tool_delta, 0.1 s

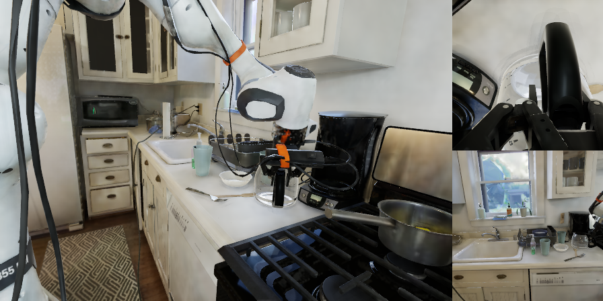R 176 246 684, 5 91 41, -100 1 9, 42. Camera 344, 1 22 98, 100 -4 0

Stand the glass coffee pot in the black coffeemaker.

R500501497499499500501
